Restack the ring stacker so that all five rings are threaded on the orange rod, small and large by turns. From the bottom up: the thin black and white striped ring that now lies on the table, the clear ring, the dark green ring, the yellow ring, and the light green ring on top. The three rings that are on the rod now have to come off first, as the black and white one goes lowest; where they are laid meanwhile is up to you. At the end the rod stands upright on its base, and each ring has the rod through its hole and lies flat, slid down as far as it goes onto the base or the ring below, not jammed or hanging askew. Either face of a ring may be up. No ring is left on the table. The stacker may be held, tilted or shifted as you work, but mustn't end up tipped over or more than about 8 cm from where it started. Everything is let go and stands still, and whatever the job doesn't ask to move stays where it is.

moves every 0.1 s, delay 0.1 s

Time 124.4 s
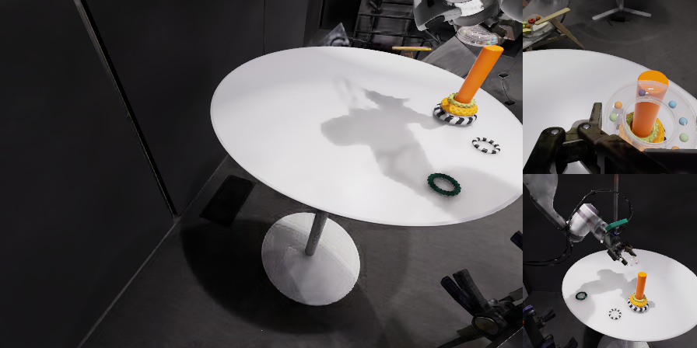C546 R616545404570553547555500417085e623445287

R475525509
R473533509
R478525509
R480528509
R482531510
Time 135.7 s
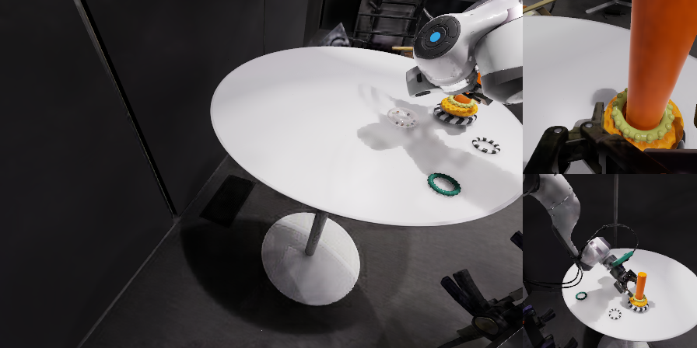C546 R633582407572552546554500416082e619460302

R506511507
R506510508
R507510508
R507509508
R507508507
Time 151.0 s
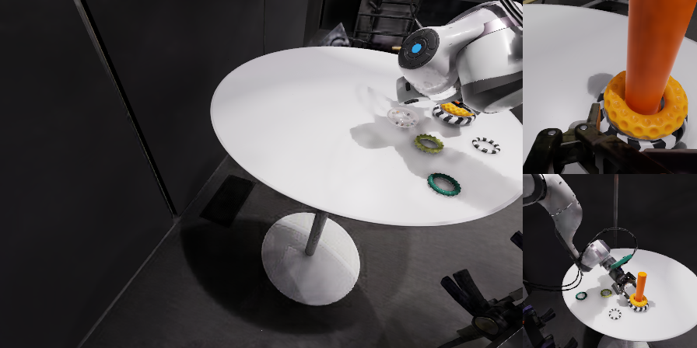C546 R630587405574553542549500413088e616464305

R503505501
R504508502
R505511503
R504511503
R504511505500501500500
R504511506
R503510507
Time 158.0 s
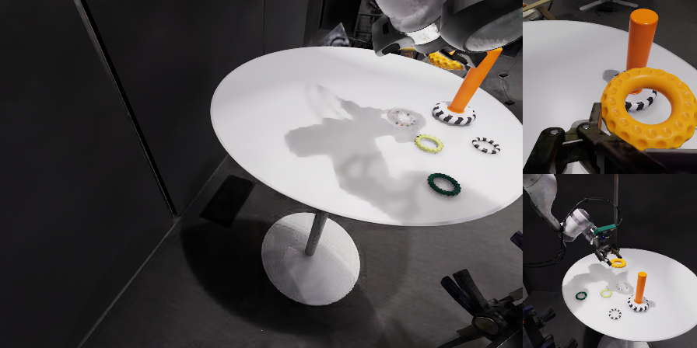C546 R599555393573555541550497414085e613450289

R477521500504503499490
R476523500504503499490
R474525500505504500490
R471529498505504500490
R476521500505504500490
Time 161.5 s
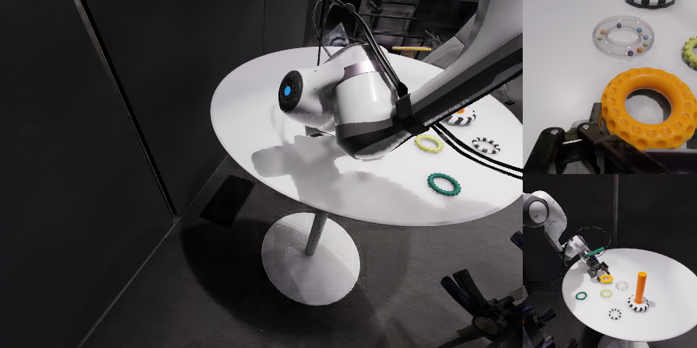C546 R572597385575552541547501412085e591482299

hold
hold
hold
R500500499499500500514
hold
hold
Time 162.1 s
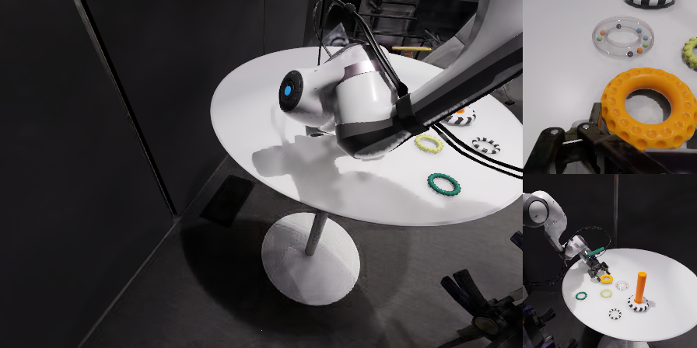C546 R573597385575552541547501412087e591482299

hold
hold
hold
hold
hold
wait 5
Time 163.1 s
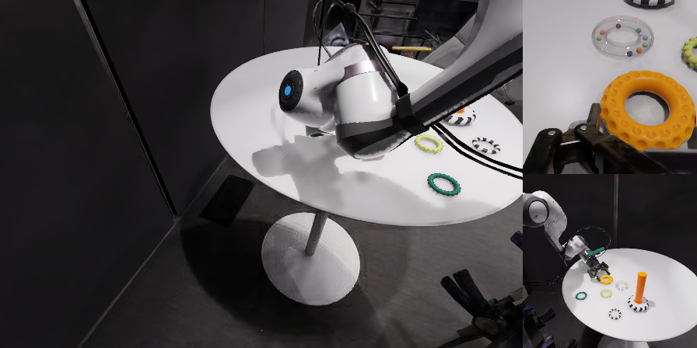C546 R573597385575552540547500412088e591482299

hold
R497491498
R494483496
R498473493
R503466491
R521474488500498501500
R536483486
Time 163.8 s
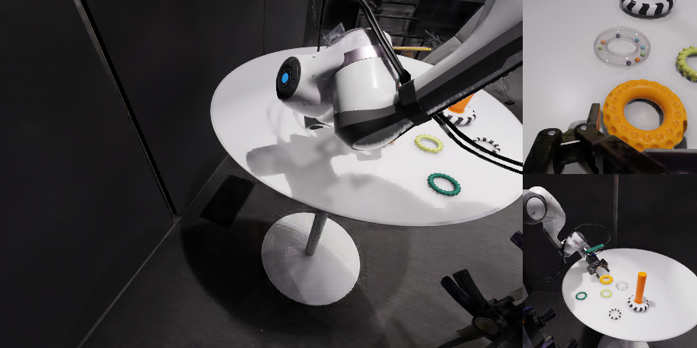C546 R572591384575552540547500412088e592478298

R545493486
R550498488501497502500
R552500490502496502500
R551500491503495502500
R551499490503495503500
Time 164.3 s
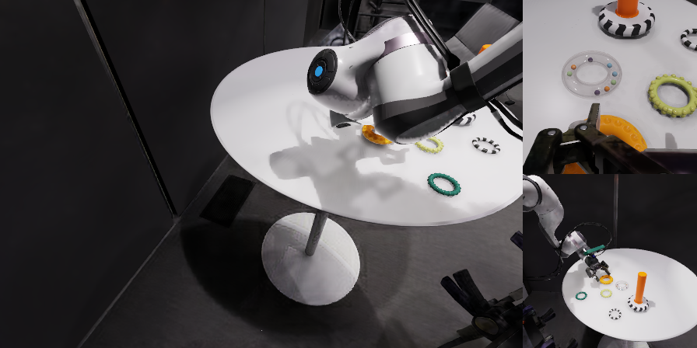C546 R587588380576552538547496412088e599468296

R550498490503495503500
R549498489503495503500
R549498489503495503489
R549498488503495504489
R548499488503495504491
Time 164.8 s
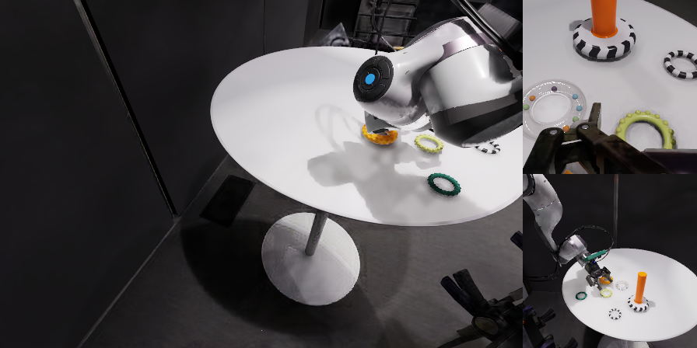C546 R605588377576551540549496413081e606460295

R548499488503496504500
R548499488502496504500
R545499488502496504500
R531499490502496504500
R526503492502496505500
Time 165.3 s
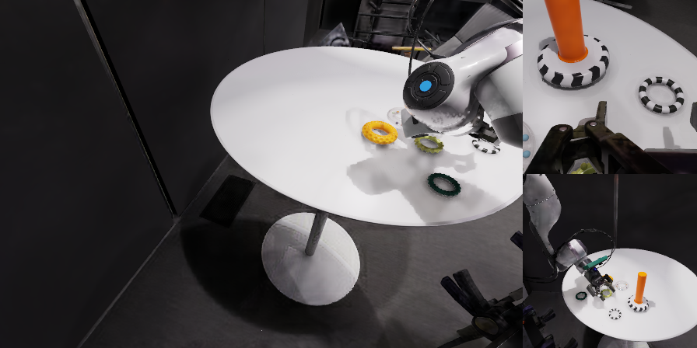C546 R623587374575551542551497414077e613454293

R521505493502496505500
R520507495502497504500
R518508495502497504500
R515508496502497504500
R511507497502497504500
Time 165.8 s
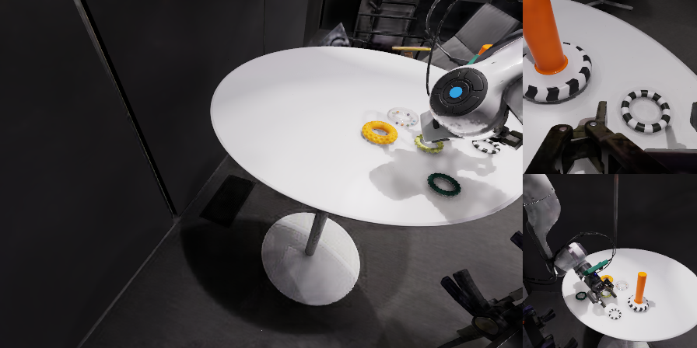C546 R632588373574551543552497415077e616452292

R508507498501497504500
R505509499501498505500
R504510500501498505500
R504512501502498504500
R504512501502498504500
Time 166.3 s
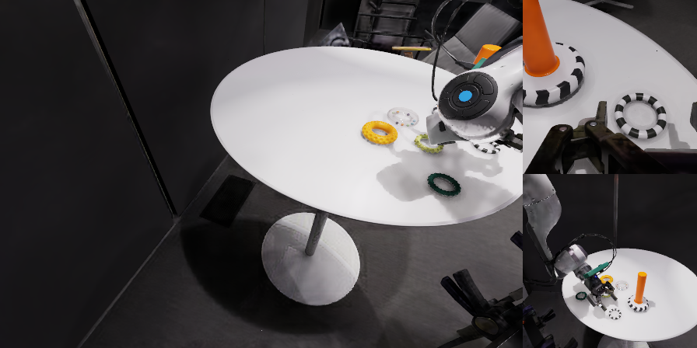C546 R635589372574551544552497415077e617452293

R503512500501498504500
R501511500501498504500
R501510500501498504500
R500510500501497503500
R500510500501497503500
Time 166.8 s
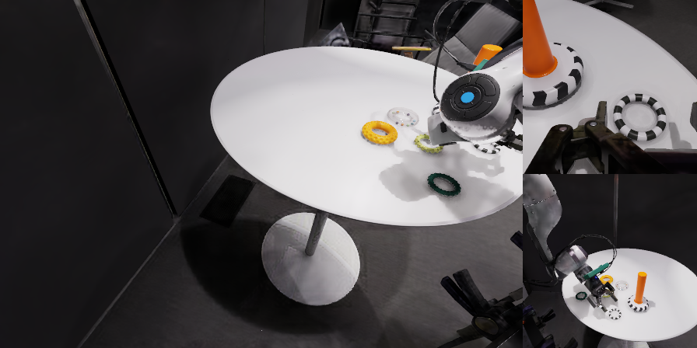C546 R635590372574551544552498415077e617452293

R501508500501498503500
R501505500
hold
hold
hold
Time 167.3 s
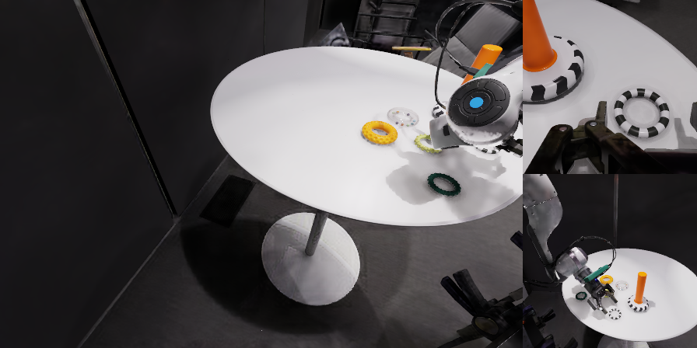C546 R636593372571553546554500416077e617452294

hold
R502505502
R504509504
R504510504
R506512506
R505511508
R505511509
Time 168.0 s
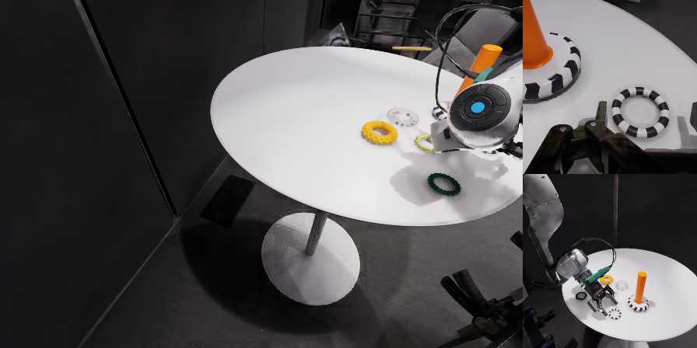C546 R637595372571553546554500416077e617453295

R504510509
R505509509
R505508509
R505506509
R503505508
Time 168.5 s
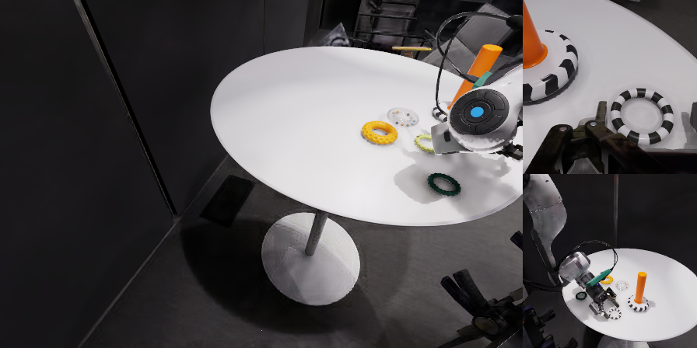C546 R640598373571553546554500416077e617455297

R501503507
R499503506
R499502505
R499502505
R499502505
R499502504500500500467
R500502503500500500467
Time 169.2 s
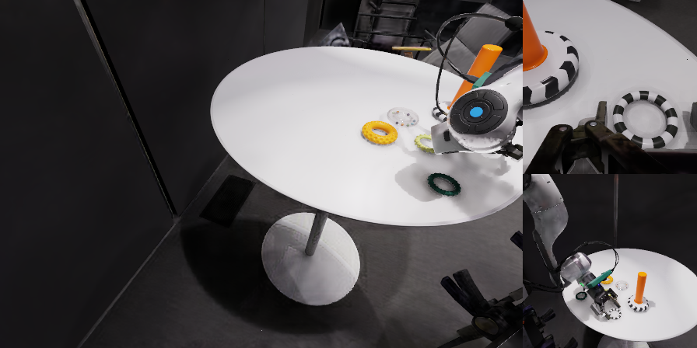C546 R640598375571553546554500416076e617456298

R500501502500500500469
R500501501500500500479
R500501500500500500482
R500501499500500499482
R500501499500500499482
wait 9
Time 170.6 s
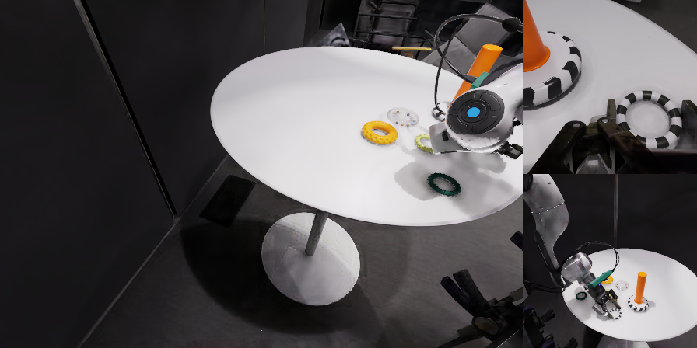C546 R640598376571553546554500416061e617457298

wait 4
R500490499
R500480499
R500458502
R499437505
R499417510
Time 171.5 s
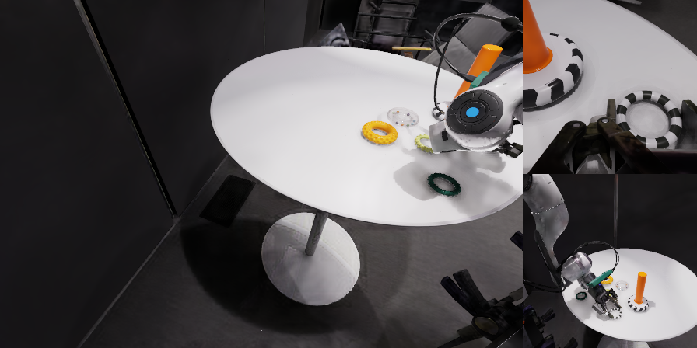C546 R640596377571552547555500416061e617456297

R501428504
R502424503
R504422503
R504415506
R503410510
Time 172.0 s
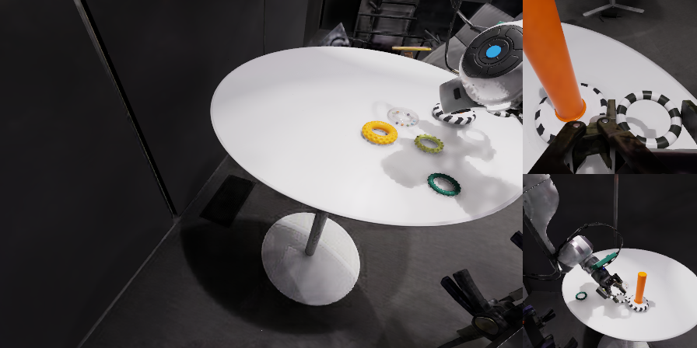C546 R638574383571551548555501416061e623445287

R502409513
R501425521
R500443528
R499458532
R500473524497501501490
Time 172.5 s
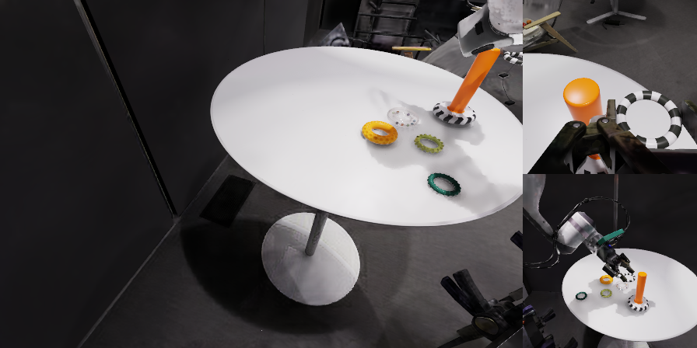C546 R637549393571551548555502417061e628438278

R499484525497502500490
R499491525
R499494526
R499495525
R500494522
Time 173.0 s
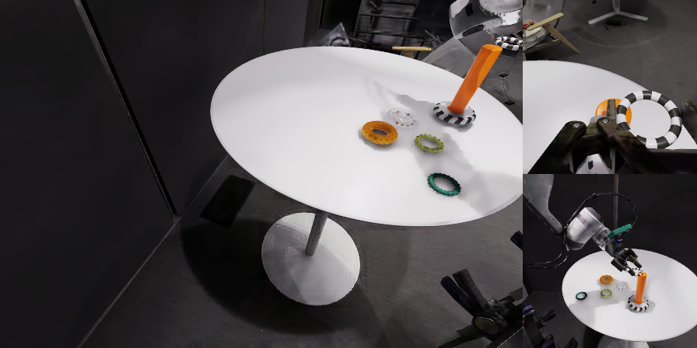C546 R635547402571552547555501416061e627441283

R500492518
R501490511
R502491508
R502492507
R502493507
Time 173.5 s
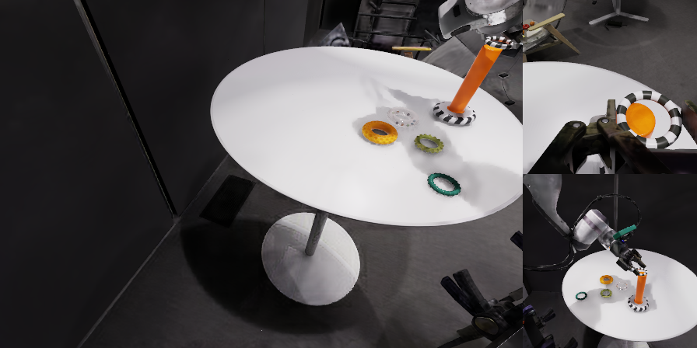C546 R635548408572552547555501416061e625444287

R502494507
R502494507
R502493505
R502491503
R502489502
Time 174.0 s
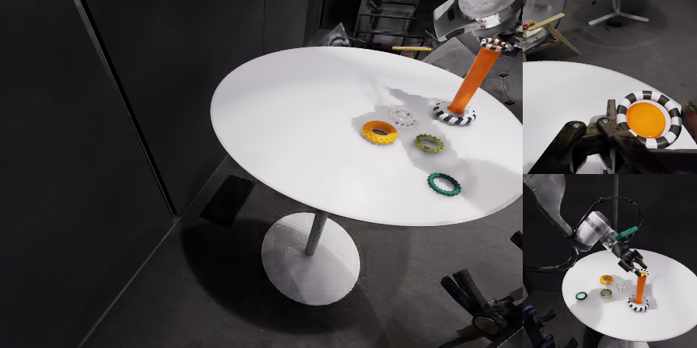C546 R634550410572551547554500416061e624446289

R502488501
R502488500
R502488500
R502490498
R502493497
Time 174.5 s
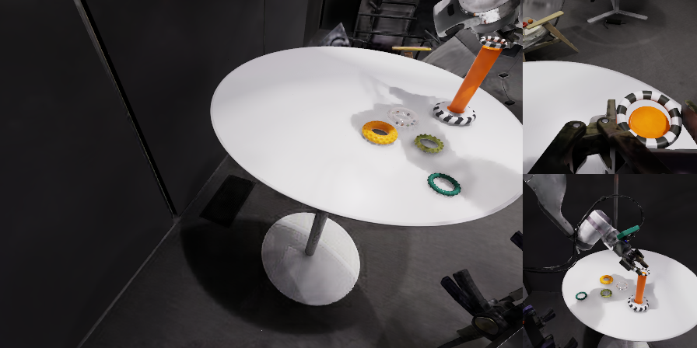C546 R634549411572553546554500416061e624446290

R502495496
R501498496
R501500496
R501502496
R501502496
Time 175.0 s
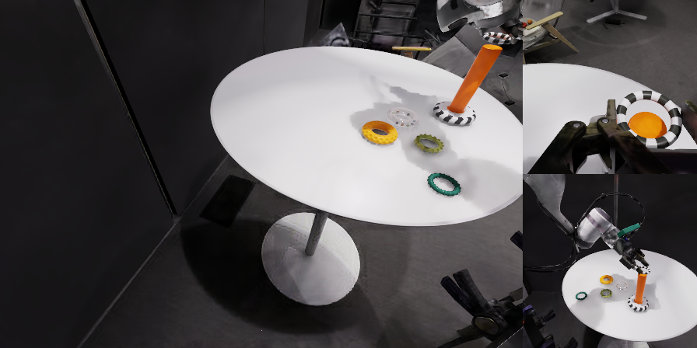C546 R635547411572553545554500416061e625445289

R500501497
hold
hold
hold
hold
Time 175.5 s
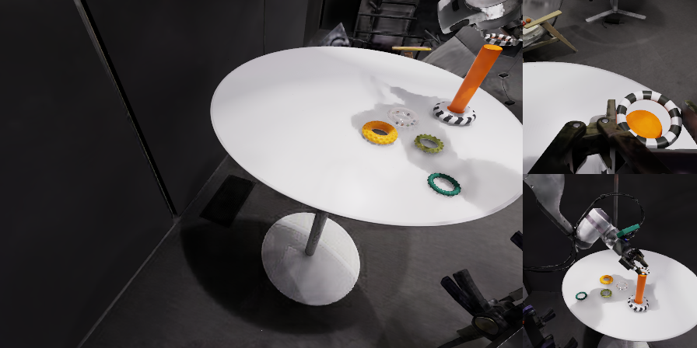C546 R635547410572553545554499416061e625445289

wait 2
R499506502
R499512502
R499517503
R499522505
R498529507
R498534508
R498544509
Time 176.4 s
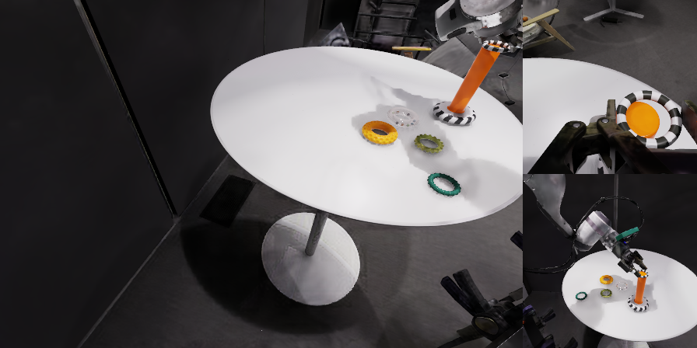C546 R635551409572553544553499415061e624446290

R499559507
R499565506
R500579503498499502490
R501575506
R501556512
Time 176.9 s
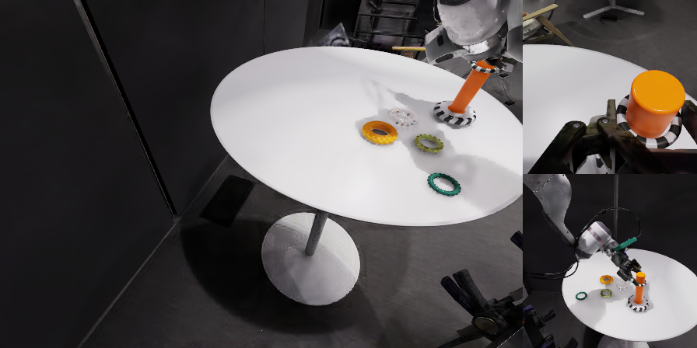C546 R636565407572553544553498415061e622451295

R499545516
R498538517503498501490
R498535516502498501490
R498531515502498501490
R499528514502498501490
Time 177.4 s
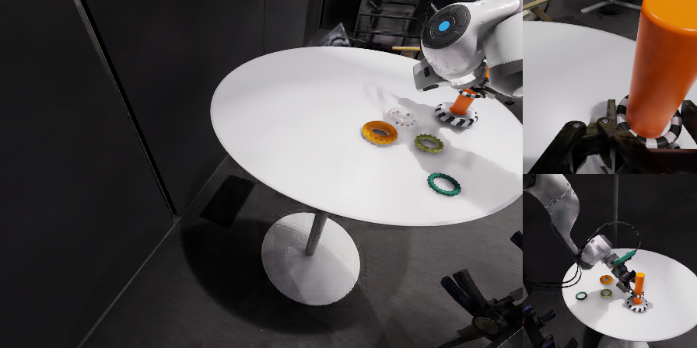C546 R636579407573553543552498415061e619458301

R499525513502498501490
R499523512502498501490
R498520512502498501490
R498519512503497501490
R498519511503497501490
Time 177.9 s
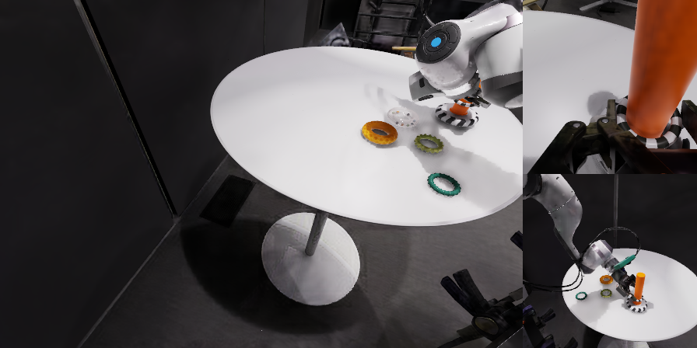C546 R636585407573553543552498415061e618462304

R498519511502498501490
R498518510502498501490
R498515511502498501490
R498512511502498501490
R497510512502498501490
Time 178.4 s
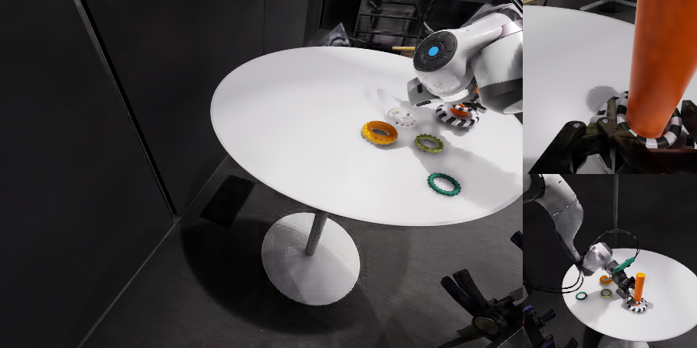C546 R637588406573553543552498415061e617464305

R497509512502498501490
R497509512502498501490
R498509511502498501490
R498509510
R499507507
R499504505
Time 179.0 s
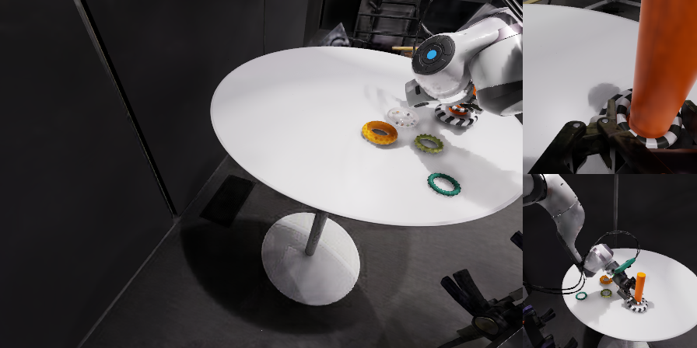C546 R636590408572553545553500415061e617465306

R499501502
hold
R500498499
R500498499
R501498499
R501498498
R501498498
R501498498
R500498498
R501498498
R500498498500500500516
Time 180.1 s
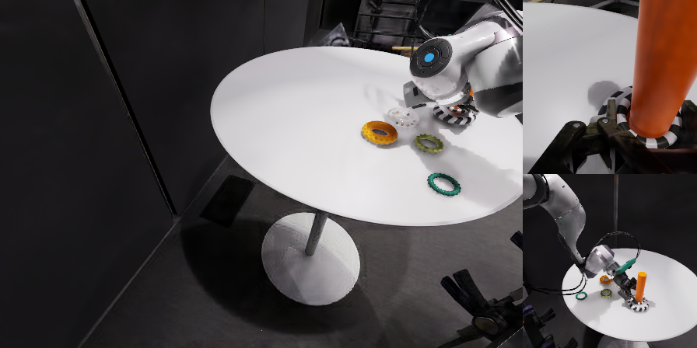C546 R636591410572553546554500416061e617467307

R500498498500500500516
R501498498500500500516
R501499498500500500508
R501500498
R501500498
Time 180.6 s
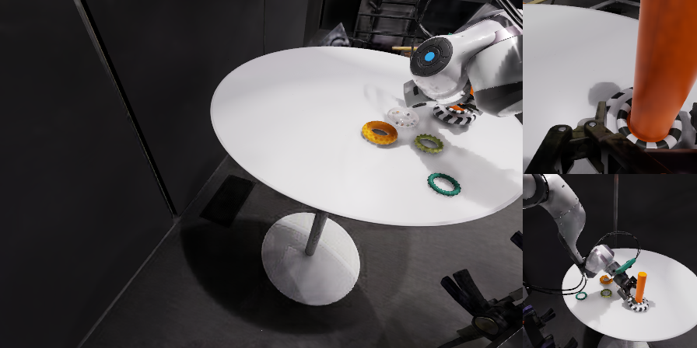C546 R636591410572552546554500416077e617466306

R500500498
hold
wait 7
R493496496
R486491492
R477485485
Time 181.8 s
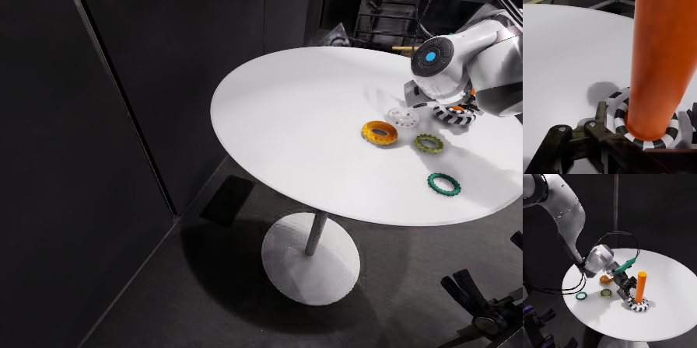C546 R635590409571553546554500416077e616466306

R471480479
R465479477499501500510
R463481476499503499510
R460488479499503499509
R458496484498503498500
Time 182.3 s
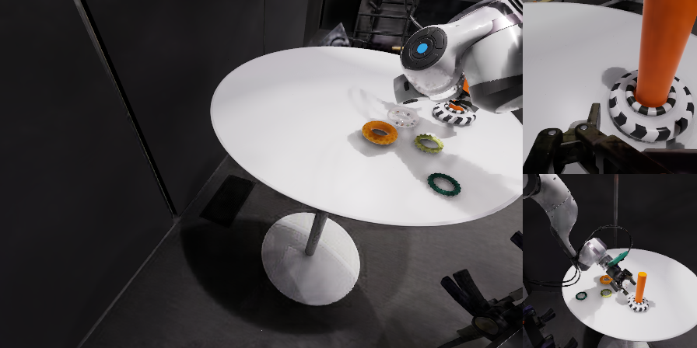C546 R622585405569553549557502418088e614462301

R459502488498503498500
R458505492498504498500
R457508496498504498500
R457511499498504498500
R469512501497504497500
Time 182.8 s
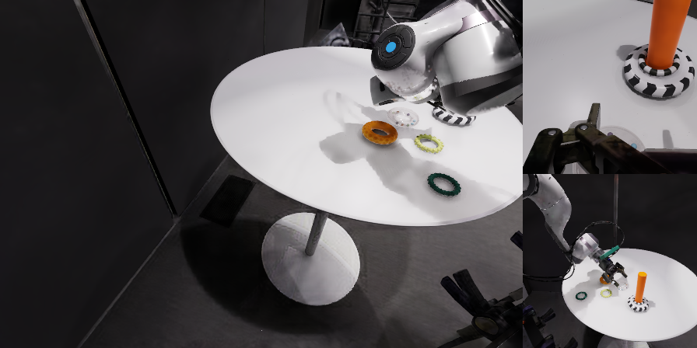C546 R606583400568553550557504418088e609462299

R474515502497503497500
R478516502496503497500
R480517502496503497500
R481515501496504497500
R483514501497504497500
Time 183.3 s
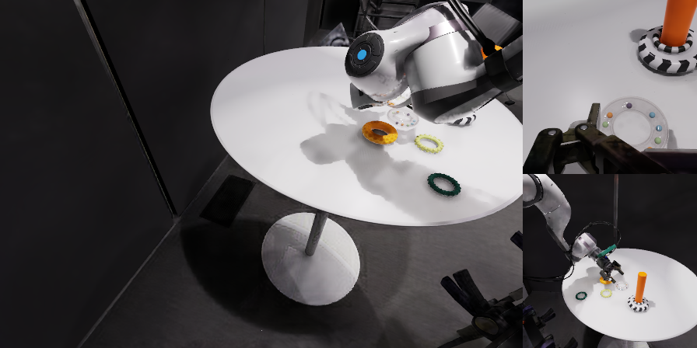C546 R596586400568553550557504418088e604467299

R487512501496503497500
R492513501496503497500
R496515501496503497500
R499516501496503498500
R499517501496503498500
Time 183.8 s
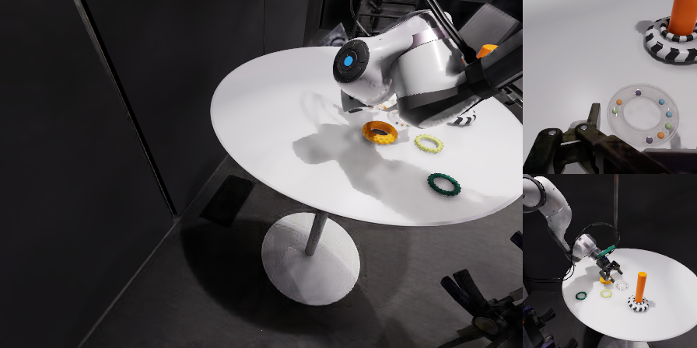C546 R592588401569553550557504418088e602470300

R499516501497503498500
R499513501497504498500
R499510501497504498500
R500508500497504498500
R500507499497503498500
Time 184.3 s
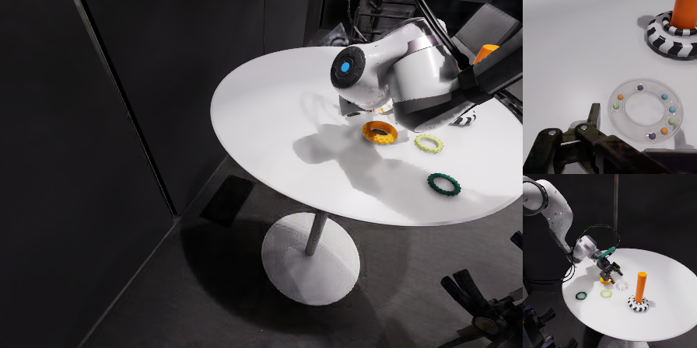C546 R592591401569553550557504418088e601472301

R501507499497503498500
R500506499497503498500
R499505500498502499500
R498503500
hold
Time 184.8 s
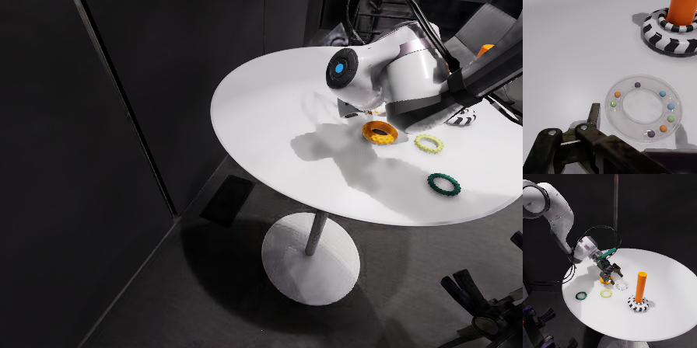C546 R592593401571553546554501416088e600475302

hold
hold
R501498500
hold
hold
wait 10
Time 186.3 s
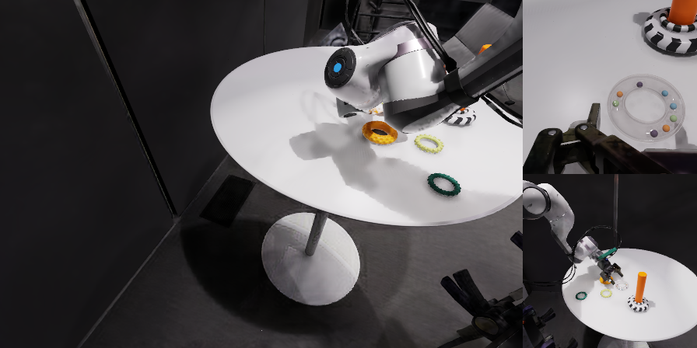C546 R592593401571553546554501416088e600475303

R501501498
R503503500
R506506502
R507508504
R508510507
R507511508
R506513510
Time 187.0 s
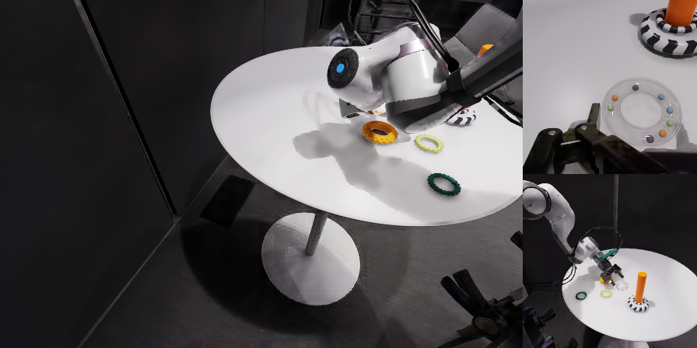C546 R594593401572553545553500415088e601475303

R505515511
R505515511
R503513512501497500500
R503512512501497500500
R502511513501497500500
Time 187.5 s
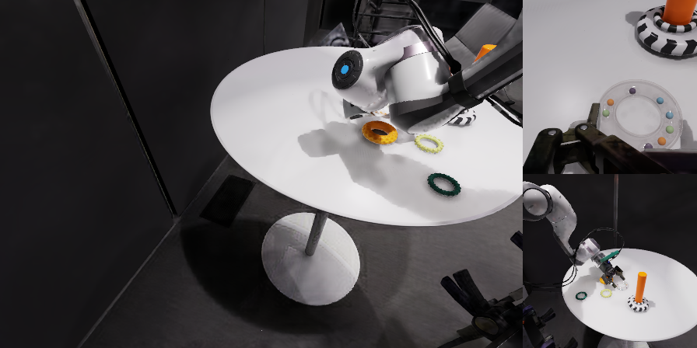C546 R597595402572554543552499414088e602476304

R503511513501497500500
R504512514501496500500
R503511513501496500500
R501509512502496499500
R499508511502497499500
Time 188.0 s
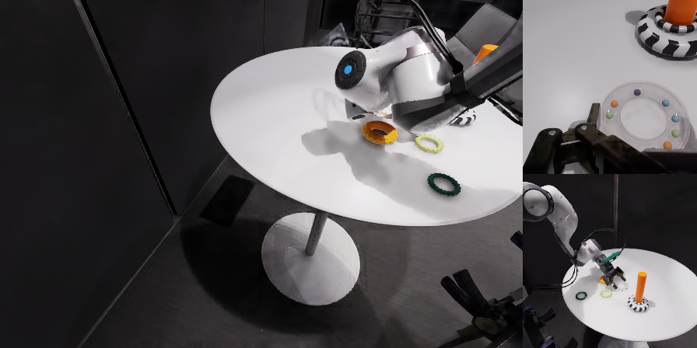C546 R599596402572554543552499415088e603476305

R498507510502497499500
R498507511502497500500
R498507511502497500500
R498506510502497500500
R497504508
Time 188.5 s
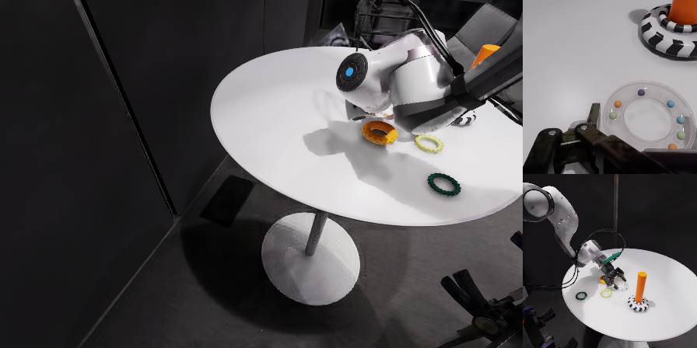C546 R599597404571554545553499415088e603477305

R497502505502499500460
R497500502502500500460
R498499501501500500460
R499499500501501500460
R501499499501501500460
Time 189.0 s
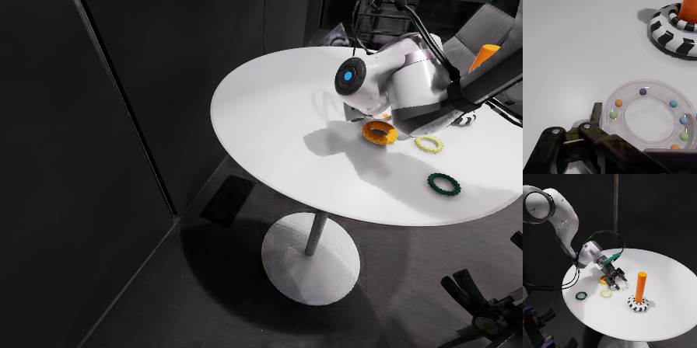C546 R598598405571553547555500417084e602479306

R501499499501501500460
R502500498
R501500498
R501500498
R501500498
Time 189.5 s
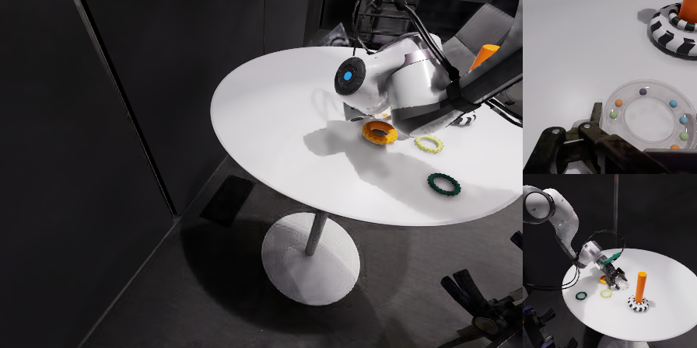C546 R598598405571553547555501416084e602479305

R501500498
R501500498
R501500498
R501500498
R501500498
R501500498
R501500498
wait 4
R501491500
R501482500
R503463500
R505445500
R510429500
R515420499
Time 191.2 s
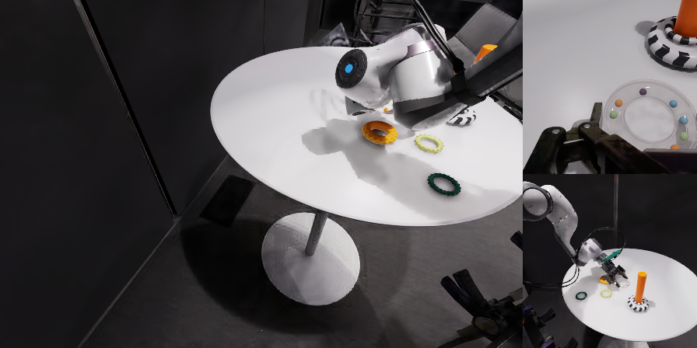C546 R599591406572551547554502416084e603475304

R520418497497499501490
R523420495496499501490
R524422494495500501490
R524424493495500501490
R531431493495500501490
